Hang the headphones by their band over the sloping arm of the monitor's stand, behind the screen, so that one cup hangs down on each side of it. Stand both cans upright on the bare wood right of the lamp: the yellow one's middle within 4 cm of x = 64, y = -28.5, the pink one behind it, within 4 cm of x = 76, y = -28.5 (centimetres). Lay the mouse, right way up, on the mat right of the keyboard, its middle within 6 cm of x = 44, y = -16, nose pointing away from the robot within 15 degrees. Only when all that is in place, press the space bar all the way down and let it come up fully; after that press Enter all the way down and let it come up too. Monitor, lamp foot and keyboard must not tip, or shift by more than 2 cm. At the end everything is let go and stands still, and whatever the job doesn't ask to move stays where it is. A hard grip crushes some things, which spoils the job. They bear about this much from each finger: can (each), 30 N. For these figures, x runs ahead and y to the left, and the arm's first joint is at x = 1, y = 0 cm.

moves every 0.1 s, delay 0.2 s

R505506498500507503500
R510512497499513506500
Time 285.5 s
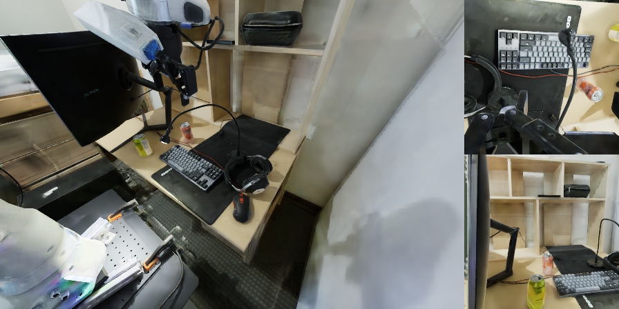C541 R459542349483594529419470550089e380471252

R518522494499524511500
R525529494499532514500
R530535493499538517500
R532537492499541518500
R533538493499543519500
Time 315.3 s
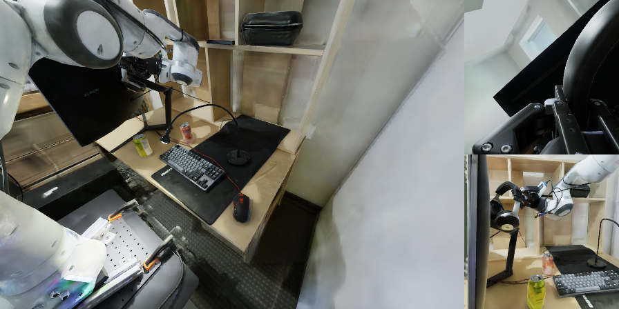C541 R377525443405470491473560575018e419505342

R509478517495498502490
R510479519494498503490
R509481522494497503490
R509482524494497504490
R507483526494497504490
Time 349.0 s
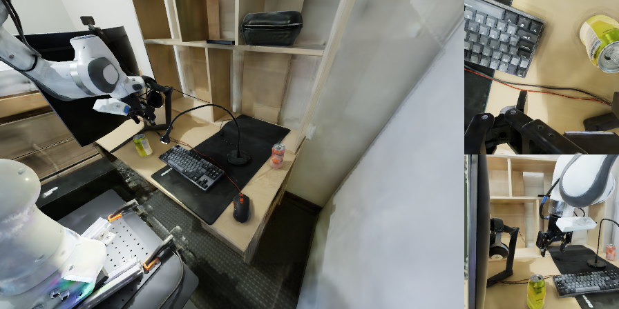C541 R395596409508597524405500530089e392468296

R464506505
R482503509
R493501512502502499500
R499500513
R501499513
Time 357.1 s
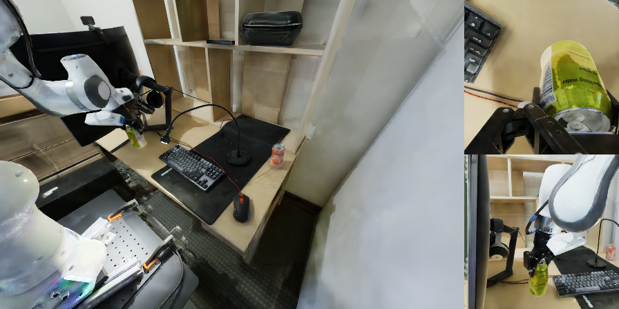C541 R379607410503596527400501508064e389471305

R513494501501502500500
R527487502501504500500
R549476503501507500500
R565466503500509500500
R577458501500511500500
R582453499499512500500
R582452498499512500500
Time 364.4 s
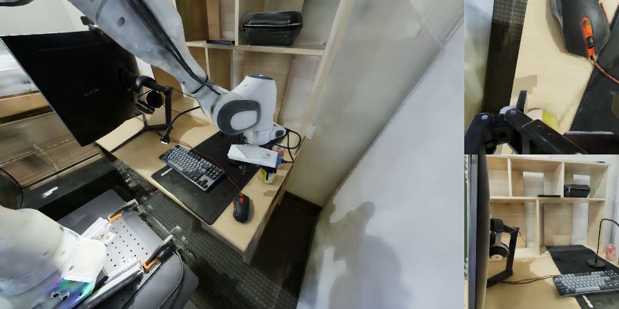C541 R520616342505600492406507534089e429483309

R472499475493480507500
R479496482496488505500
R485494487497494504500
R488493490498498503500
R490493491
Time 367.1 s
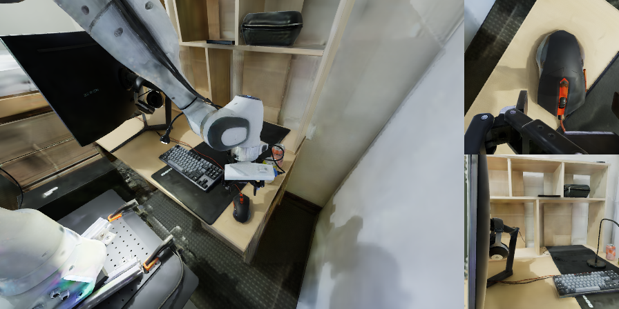C541 R509629330499598481400500502089e430483308

R506529500503499499500
R507515503503499499500
R508506505504499499500
R508501505503498499500
R507500505503498499500
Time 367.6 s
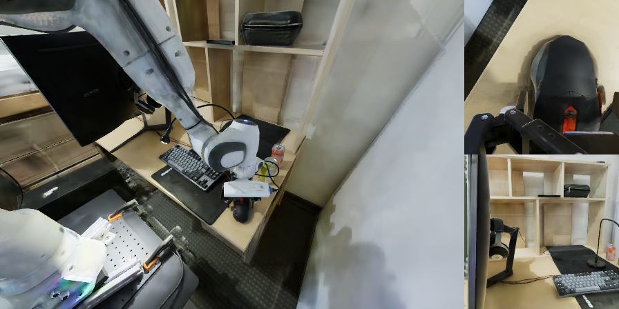C541 R508643327499598479400499502089e437490313

R506500505503498499460
R506500505503498499460
R505501504503499499460
R503501502502499500460
R502501500501499500460
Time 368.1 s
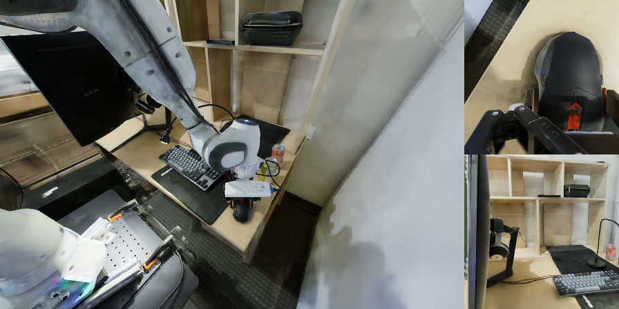C541 R509643328500598481400500501072e437490313

R501501500500499500460
R501501500500500500460
hold
hold
hold
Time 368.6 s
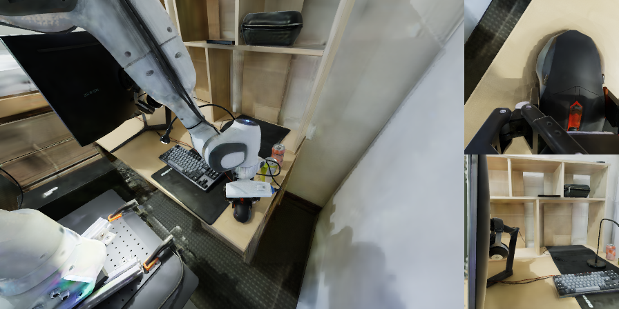C541 R509643328500598482400500501067e437490313

hold
R500493500
R499485500
R489475503500508500490
R478466505500515500490
R458467509500527501490
R440471511499536501490
R430479511499541502490
R428484510498542502490
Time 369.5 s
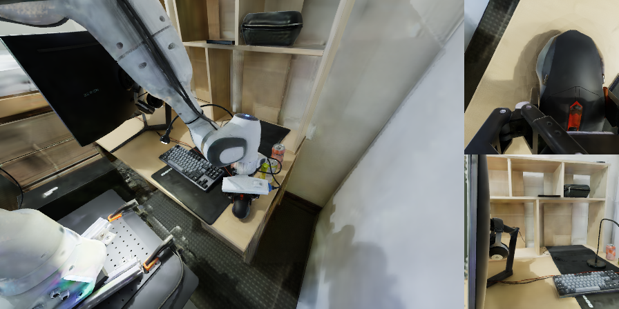C541 R507638331499599484401501515067e434488312

R441498505498534502490
R454509500498525502490
R471513496498516501490
R483514495499510500490
R491509497499506499490
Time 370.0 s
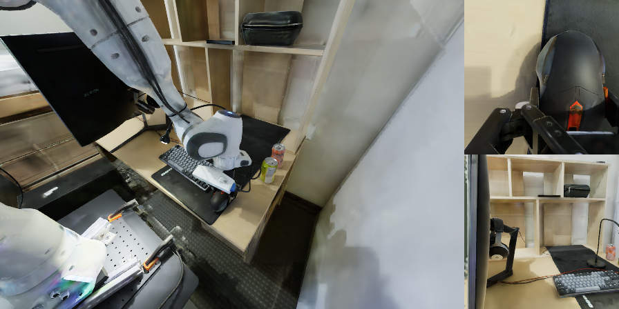C541 R488639336491599486415499552067e427484313

R493504499499504499490
R493500499499504499490
R493500499499504499490
R493500499499503499515
R493500499499503499515
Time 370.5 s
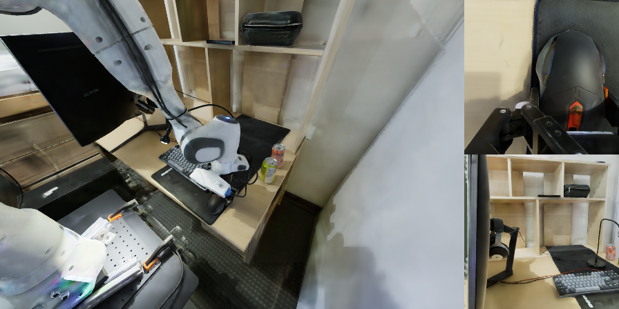C541 R486642335490599486417499555067e428485314

R493500499499502500515
R494500499499502500510
R497498500
R499497500
R501497499
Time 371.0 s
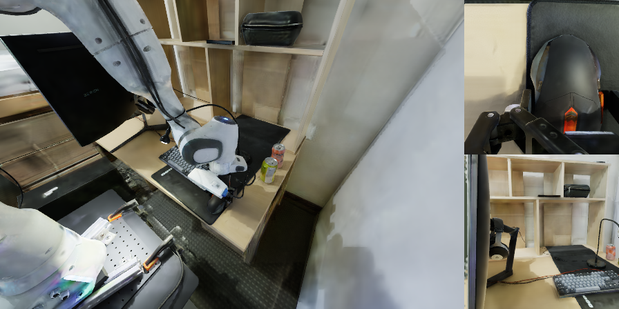C541 R484643335490598486419500558082e427485315

R501497499
R501497498
R501497498
R501497499
R500497499
R500498499
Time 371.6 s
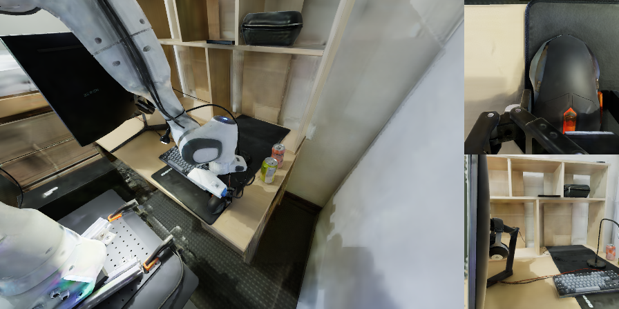C541 R485643335490598486419500559082e427485315

hold
hold
hold
hold
hold
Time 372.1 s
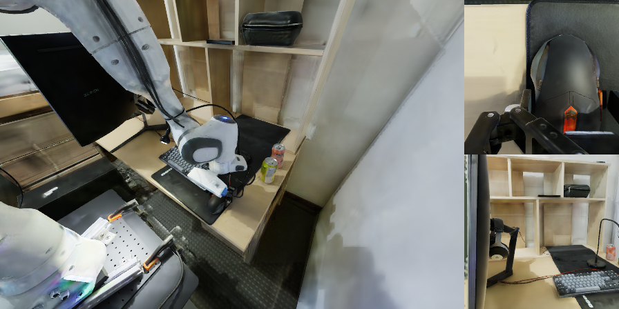C541 R485642335490599486419500559082e427484314

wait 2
R501486502
R502472504
R497454508503503503500
R490440512506507505500
R472447514514516510500
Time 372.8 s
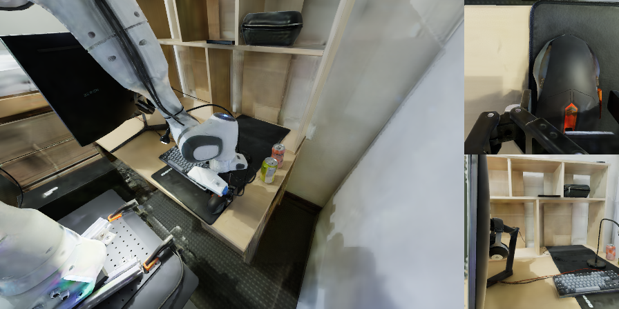C541 R485639335490598485418500557082e425483312

R455458515520524515500
R443473516525530518494
R439483517528530520494
R440488523529530519485
R443490529529530519490
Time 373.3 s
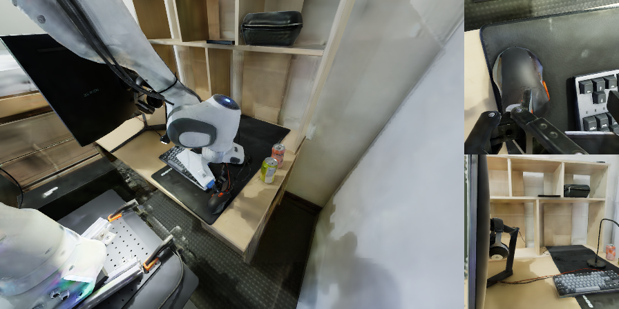C541 R473623342475597508436477573079e417474301

R446493537529531519476
R448495543529531518484
R451500551528531518463
R454505557527531517472
R463511556523527515462
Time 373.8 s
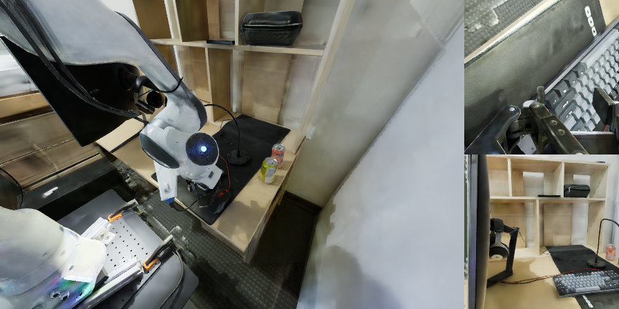C541 R450621355465577553478438575051e414472296

R472517552519523513471
R483519542513517509472
R491519534510513506481
R498516522505508503490
R504512514503505501500
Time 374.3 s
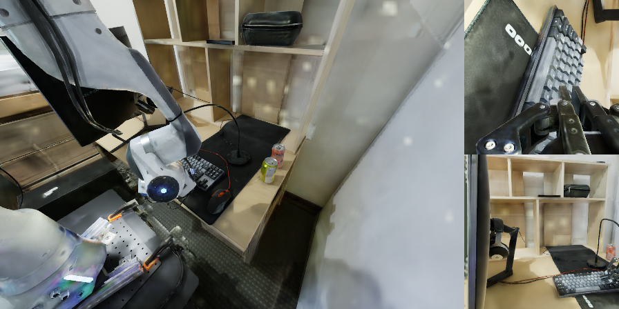C541 R435621374473552581512418557006e417475303

R507510509501503500500
R508508507501503499500
R507508506
R507508506
R505508505
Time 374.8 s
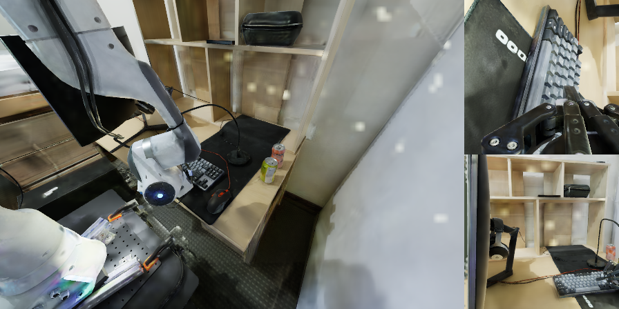C541 R434623377475549584516417553000e420477306

R503506503
R502504502
hold
hold
R501498499
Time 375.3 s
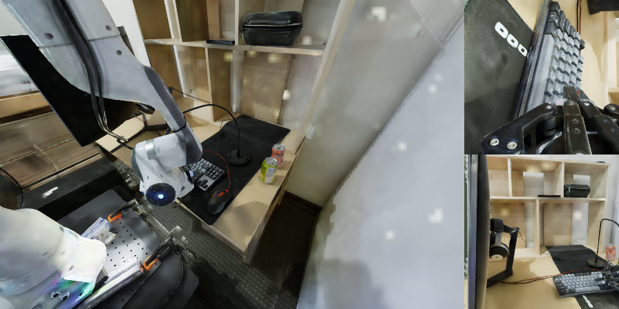C541 R435625379477549584517417553000e422479308

R501497499
R500497499
R500498499
R499498499
R499498499
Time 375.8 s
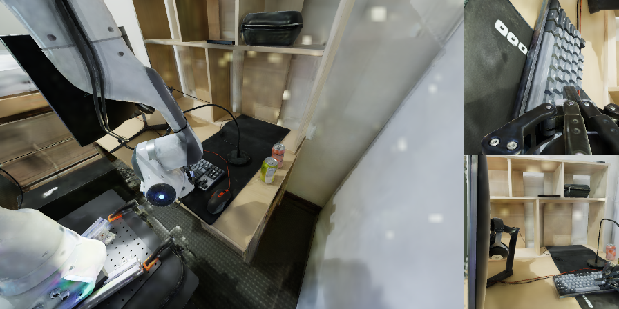C541 R435625379477549584517417553000e422479309

R499498499
R499498499
R499506498
R500515497
R500519497
R500523497
R501523499
R503522501
R504520502
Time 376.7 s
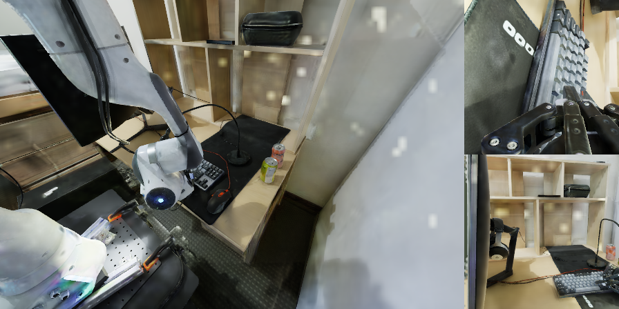C541 R435628378477548584516416552000e424481310

R504519502
R504516501
R504512501
R504510501
R504508501
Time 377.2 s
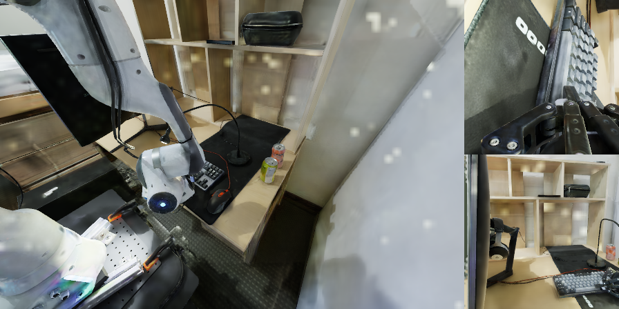C541 R435632378477548584517416552000e427484313

R503508500
R503508500
R503507500
R502506500
R502506499
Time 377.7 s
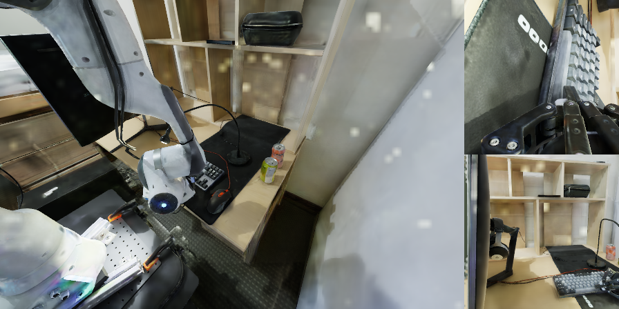C541 R435633378477548585517416552000e428485313

R502506499
R502506499
R502506499
R502506499
R502506499
R502506499
R502506499
R502506499
R502495499
R502485499
R516478489
R528472479497499500500
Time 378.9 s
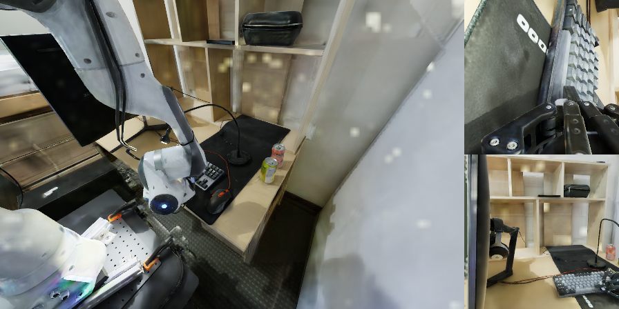C541 R435633378477547585517416551000e428485313

R546472474490492502500
R559474473484487504500
R555479486479483504500
R545484498477482504500
R528489506479485503500
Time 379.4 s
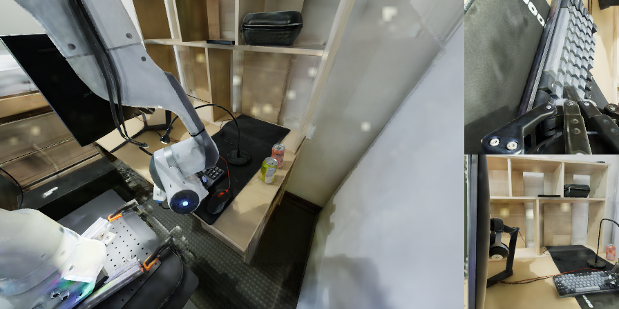C541 R448628371469553579513420558000e428482308

R516494508482488503500
R507498506487492501500
R502501502491496501500
R501502499493498500500
R500501497494499500500
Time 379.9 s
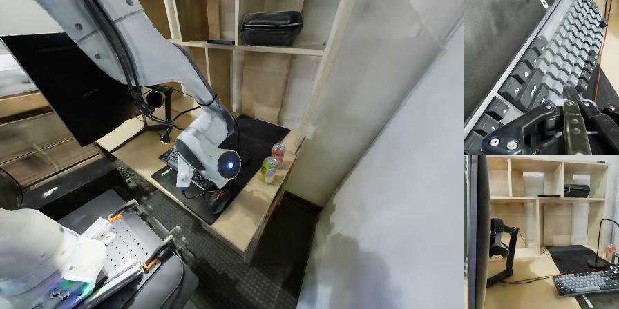C541 R459624372456564563504431573000e428482308

R500499497495500500500
R500498499495500500500
R500496500496500500500
R499496501
R499495500
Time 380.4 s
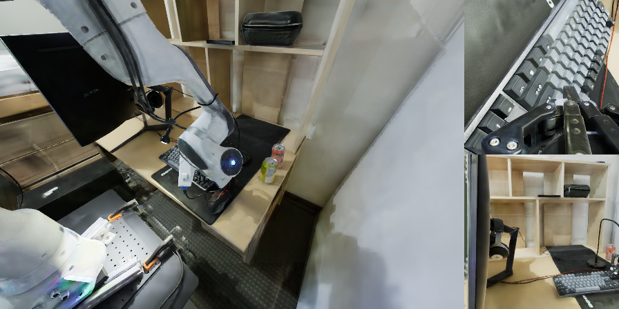C541 R459626372455566560504434575000e428482309

R499495499
R499496498
R499498498
R498499498
R497500498
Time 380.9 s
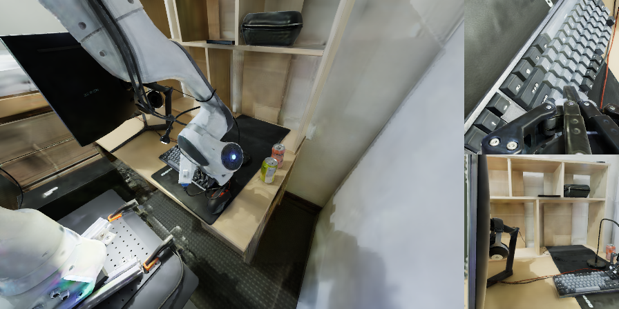C541 R459625372455567559504436577000e427482309

R498500498
hold
hold
hold
hold
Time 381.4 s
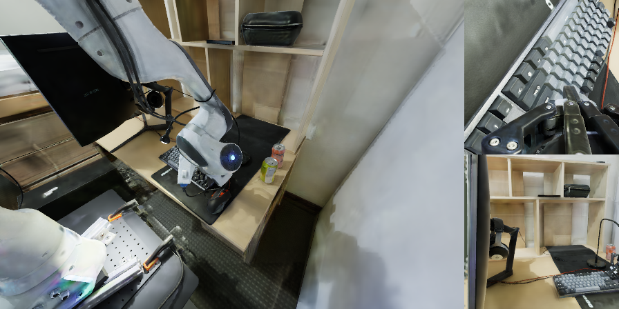C541 R459624372455567559504436577000e427482309

R500508500
R500517500
R500521500
R501524501
R502524503
R504522505
R505521507
R506520508
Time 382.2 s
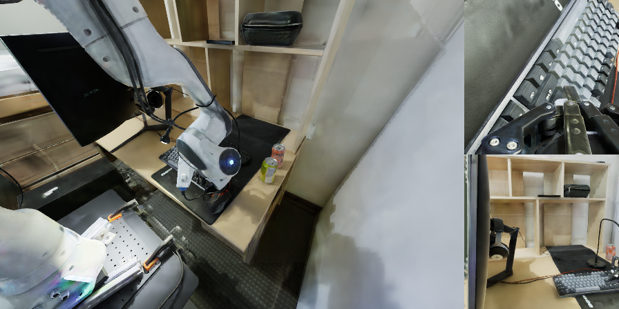C541 R457628370454568557504437578000e428483310

R507517508
R507514508
R507511508
R506509508
R506508508
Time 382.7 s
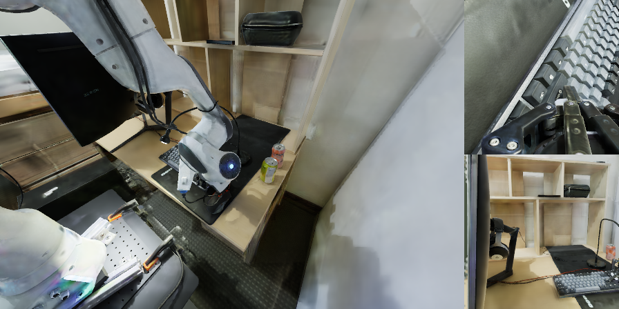C541 R457632370454568557504437578000e430485312

R505508506
R504507504
R502505502
R501504500
R500504499
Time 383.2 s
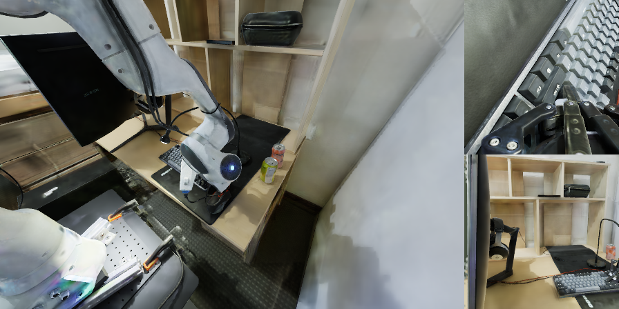C541 R459633372455567559504435576000e431486313

R499504499
R499504499
R499504499
R499504498
R499504498
R499504498
R499504498
R499504498
R499493498
R500483498
R505465489497499498520
R510449479496497496520
R518433462493496493540
R521422449491495491540
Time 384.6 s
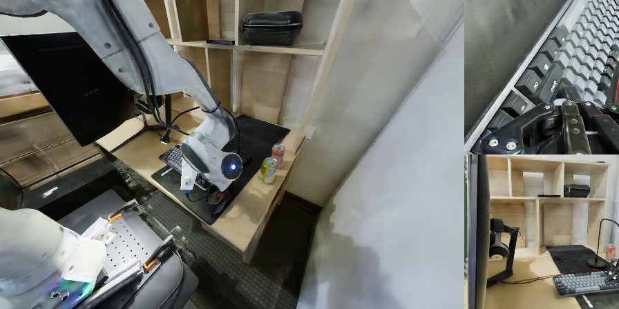C541 R460631372455567559502435576007e430485311

R518424446490495491540
R512430449491496492540
R503444460493497494540
R496458468494498496540
R490473478496499499534
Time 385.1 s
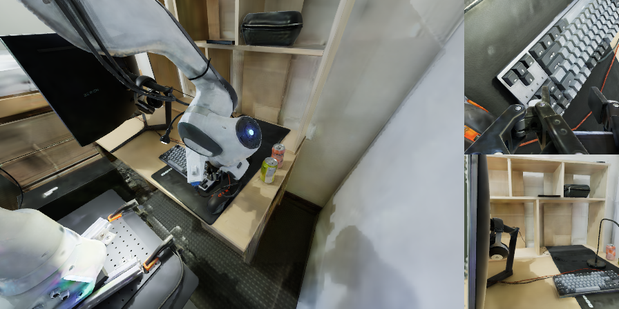C541 R473610357460578548488443581051e420475298

R487484485497500501525
R486490490497501502516
R486493491497501503508
R487493492497501503500
R488492492498501502500
